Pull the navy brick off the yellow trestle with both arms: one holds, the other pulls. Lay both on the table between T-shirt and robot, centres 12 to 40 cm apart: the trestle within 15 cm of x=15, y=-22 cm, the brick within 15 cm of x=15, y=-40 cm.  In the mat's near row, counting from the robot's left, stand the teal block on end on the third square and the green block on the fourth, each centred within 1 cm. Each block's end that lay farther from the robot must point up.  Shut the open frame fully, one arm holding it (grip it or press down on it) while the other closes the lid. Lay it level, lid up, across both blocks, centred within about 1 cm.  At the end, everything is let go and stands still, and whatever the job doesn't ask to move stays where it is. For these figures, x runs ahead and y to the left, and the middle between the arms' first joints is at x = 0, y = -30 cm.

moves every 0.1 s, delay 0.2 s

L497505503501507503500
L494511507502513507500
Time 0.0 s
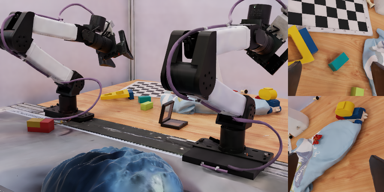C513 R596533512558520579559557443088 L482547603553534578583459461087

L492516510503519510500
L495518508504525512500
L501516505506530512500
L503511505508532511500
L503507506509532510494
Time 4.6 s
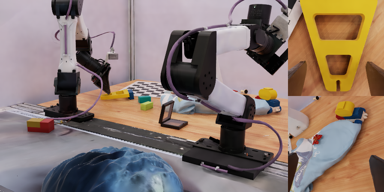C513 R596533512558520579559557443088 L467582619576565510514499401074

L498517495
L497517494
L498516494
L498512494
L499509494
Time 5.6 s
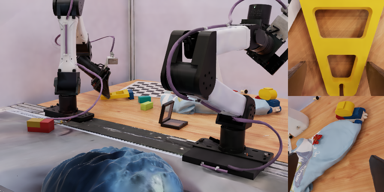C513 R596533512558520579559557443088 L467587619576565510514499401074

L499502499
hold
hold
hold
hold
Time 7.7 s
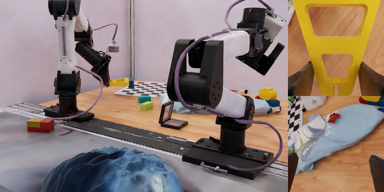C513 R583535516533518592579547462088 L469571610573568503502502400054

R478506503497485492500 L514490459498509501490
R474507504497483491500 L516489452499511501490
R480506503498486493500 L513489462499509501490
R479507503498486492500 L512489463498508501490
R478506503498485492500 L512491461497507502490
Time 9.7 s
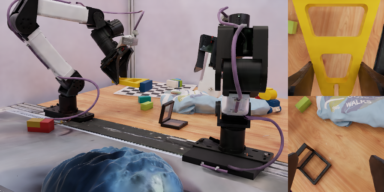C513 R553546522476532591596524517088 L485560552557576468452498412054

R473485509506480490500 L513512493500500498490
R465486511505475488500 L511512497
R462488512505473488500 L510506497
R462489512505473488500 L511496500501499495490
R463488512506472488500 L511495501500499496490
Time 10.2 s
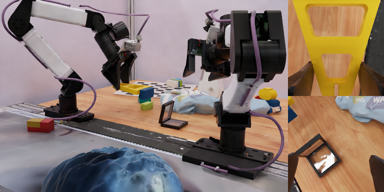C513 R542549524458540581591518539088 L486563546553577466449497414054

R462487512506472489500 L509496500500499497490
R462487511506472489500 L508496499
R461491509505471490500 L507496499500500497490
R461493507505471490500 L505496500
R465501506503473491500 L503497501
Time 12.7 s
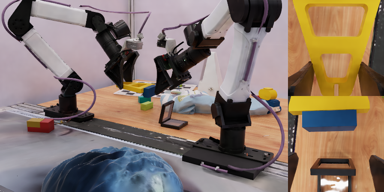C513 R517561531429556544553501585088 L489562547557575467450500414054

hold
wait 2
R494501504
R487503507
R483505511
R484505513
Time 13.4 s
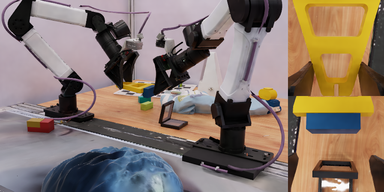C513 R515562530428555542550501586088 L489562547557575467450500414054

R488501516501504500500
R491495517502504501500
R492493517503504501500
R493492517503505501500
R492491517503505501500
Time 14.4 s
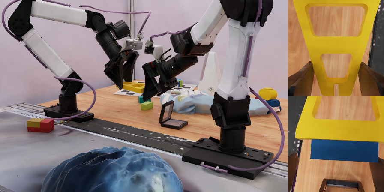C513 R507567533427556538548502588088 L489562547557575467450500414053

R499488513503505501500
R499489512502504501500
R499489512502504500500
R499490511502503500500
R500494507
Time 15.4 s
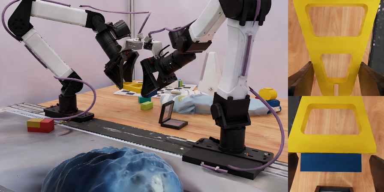C513 R506564537428554543551500586088 L489562547557575467450500414053

hold
hold
hold
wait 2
R500501499500500500460
R500500499500500500460
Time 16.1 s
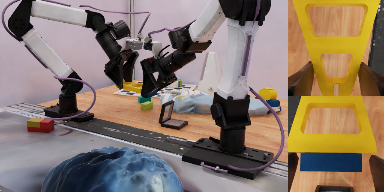C513 R506564537428555543551500586088 L489562547557575467450500414053

R500500499500500501460
R500500500500500500460
R500500500500500500460
R500500500500500500460
R505500497
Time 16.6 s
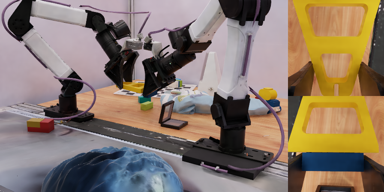C513 R506564536428555542551501586064 L489562547557575467450500414054

R510500494
R515500492
R518501488
R522502485
R524505484 L497503501
R529508480 L494505501501499503490
R534511476496501497490 L491508502501498505490
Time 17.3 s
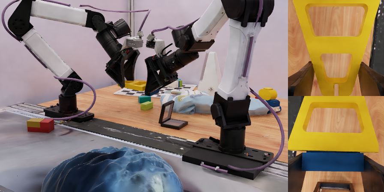C513 R508562535427553543551500586064 L491560546559573465448501414054

R542511472495501495490 L491517502501498505490
R542506469495500494490 L498523502
R536505470495498495490 L501525501
R536508468494498494490 L505532502
R536510466493497495490 L510535504501500495490
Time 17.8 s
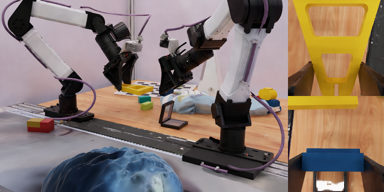C513 R523561530432556547556498583064 L486566546553577466450496414054

R535510467493497495490 L511536504501500494490
R536507466493497495490 L512535504501501493490
R535504465493497495490 L515531505502501491490
R530501468494497496490 L516526505502501490490
R531497470496496497490 L516521504502501490490
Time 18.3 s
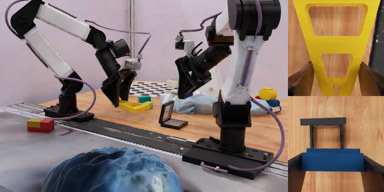C513 R538563521438565544558500581064 L485582545550579465450493413053

R531495469496495497490 L516517504502501490490
R528496471496496498490 L516512504502501490490
R528498469496495498490 L513508503502501492490
R527501468495495498490 L509504502501501493490
R523502471495496499490 L505503500501501495490
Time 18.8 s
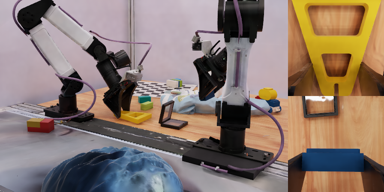C513 R552562515445571544561498579064 L487589546553578466450496413053

R514513475496495501490 L504503500500501496490
R507524479497494501490 L503503499500501497490
R501534484497495502490 L503503499500501497490
R496542485497496503490 L502503499
R495532490498497503490 L500503498
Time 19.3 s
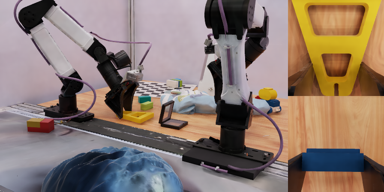C513 R562565509448574542560497580064 L489589547555576466450498413053

R497528495 L499503498
R498525497 L498503498
R497528495 L497503498
R496523494 L497502498
R497519495 L497502498
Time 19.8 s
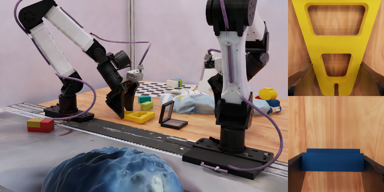C513 R561577507446575539558499582064 L490589547557575466450500414053

R497516495 L497502498
R496517493 L497502498
R495517492498500503490 L497502499
R495516492498500503490 L497502499
R495516491498500503490 L497502499
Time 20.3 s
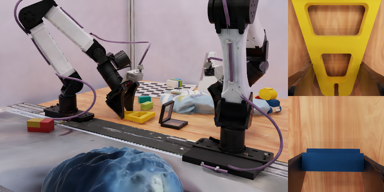C513 R562581507446575539558498582064 L490589547558574466450500414053

R494515491498500503490 L497502499
R494513490498500503490 L497502499
R494509490498500503490 L497502499
R494507490498500504490 L497502499
R494507490497500504490 L497502499
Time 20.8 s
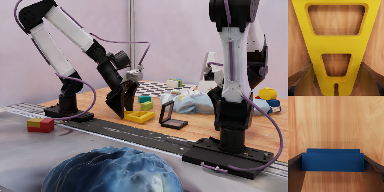C513 R562585508447575540558497582064 L490589547558574466449500414053

R493507489497500504490 L497502499
R493507489497500504490 L497502499
R494505490498500504490 L497502499
R495502494499500503490 L497502499
R496500498 L497502499
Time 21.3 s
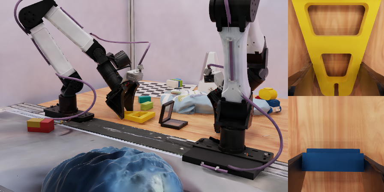C513 R562586506446575539558499582064 L490589547558574466449500414053

R496499498 L497502499
R497499499 L497502499
R497499498 L497502499
R498500498 L497502499
L497502499
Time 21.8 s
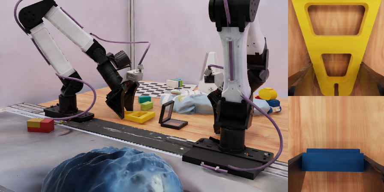C513 R561586506445574539558499582064 L490589547558574466449500414053

L497502499
L497502499
L497502499
L497502499
L497502499
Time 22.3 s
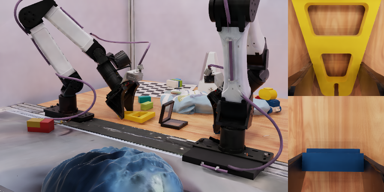C513 R561586506445574539558500582064 L490589547558574466449500414053

R500500500500500500524 L497502499500500501521
R500500500500500500524 L497502499500500501521
R500500500500500500523 L497502499500500501520
L496503499
L496503499
L496503500
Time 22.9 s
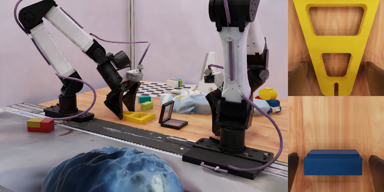C513 R561586505445574539558500582086 L490589547558574466449500414073

L496503500
R500487500 L496490500499497504500
R500475500 L496477500499495506500
R494455505501499501500 L499463504498489509500
R491438513504499501500 L506451508499484510500
R478447518505499504500 L516453514500482508500
R464464517504498508500 L517463515500481507500
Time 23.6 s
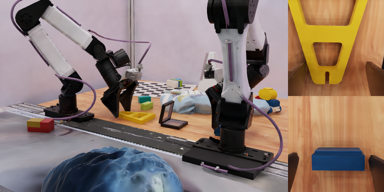C513 R560580505444574538557501582086 L486586546552578466453493412073

R457481516502499511500 L514475516499481508500
R458487521503500511500 L515480517500481507494
R459490527506502510500 L520479519501481506494
R461492530508502510500 L523479520501482504500
R466500531509503509500 L527477524502479503500
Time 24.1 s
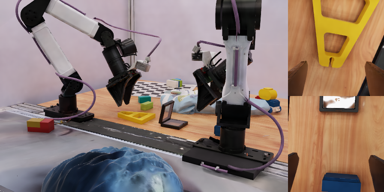C513 R547570510436567536551503586086 L487579549543586473472485405070

R471507532510503509500 L528480526502477505500
R482515527509504506500 L529481528502475506494
R491519524508503504500 L529482530502474507494
R497508522509503502500 L528483531502473507493
R499498521509502501500 L528483531502473508500
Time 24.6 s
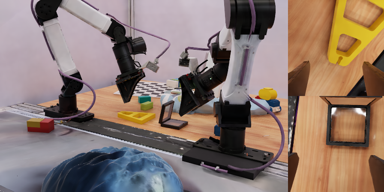C513 R535576514429561536551507586086 L491578554533592480495481402064

R499491518509502501500 L527484530502473508495
R499491515508501500500 L527484530502474508500
R499492512507501500500 L525484529503474509495
R499493511506501500500 L525485530503474509500
R499494509505501500500 L524486529503473510495
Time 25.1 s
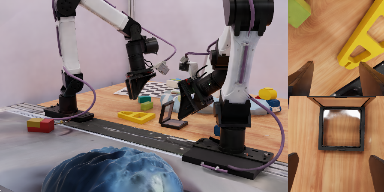C513 R535579517430559540552505585086 L496577563518597486528481406056

R499495506504500500500 L522487529502473510500
R500497504 L521487529502473510495
R500498502 L520488528503474511500
L519490526503474511495
L517492523503476510500
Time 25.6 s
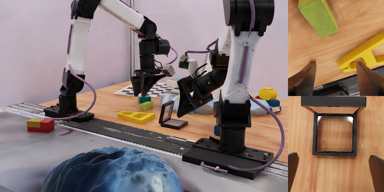C513 R535577520429556543553501585086 L502577570504599488556488418049

L514492519503480507500
L511493516504484505500
L510495513505487503500
L511497512505489502500
L512499512505490501500
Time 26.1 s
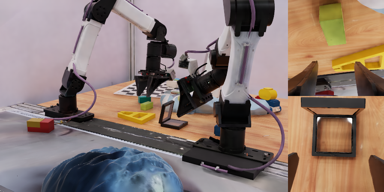C513 R534577520429556543552501585086 L504578574492599485572496431046

L513499513505490501500
L513498514505491500500
L513495514506493498500
L513492514506494497500
L513491513506496496500
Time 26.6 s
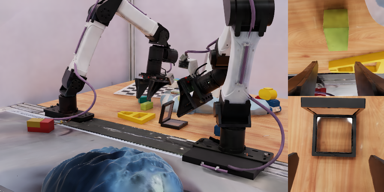C513 R534577520429556543552501585086 L504581573487598484577499436046

L513491513506496496500
L513491513506497496500
L511492512505497496500
L507495508503498498500
L503497504
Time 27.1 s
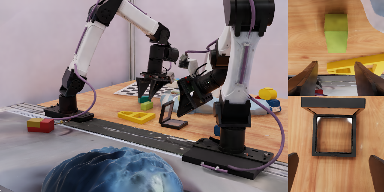C513 R534577520429556543552501585086 L506580575489598486579500438046

L502498501
L500499500
hold
hold
L499505499
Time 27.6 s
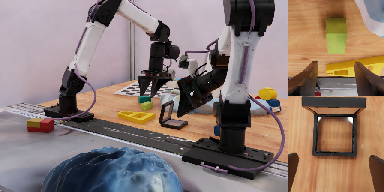C513 R534577519429557543552501585086 L507579577491599488580500440046

L500509499
L499514499
L499518499
L498522498500500500500
L497524497
L497523497
L498521498
L499520498500499500500
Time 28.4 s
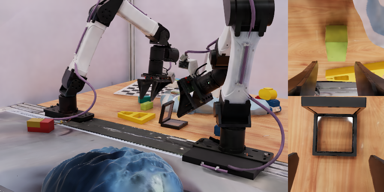C513 R534577519430557543552501585086 L507583577491599489580500440046

L499519498
L498519498
L497519497
L497516497
L497513497
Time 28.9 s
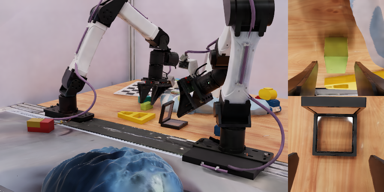C513 R534577519430557543552501585086 L507587577492599489580500440046

L497510498
L497509497
L496508497
L497507497
L498505498
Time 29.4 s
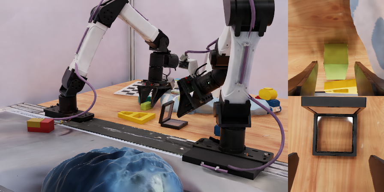C513 R534577519430557543552501585086 L507589577492599489580500441046

L500502499
hold
hold
hold
L500500500500500500460
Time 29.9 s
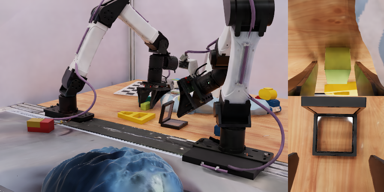C513 R534577519430557543552501585086 L506590577491599489580500441046

L500500500500500500460
L500500500500500500468
L500500500500500500476
L500500500500500500476
L500500500500500500476
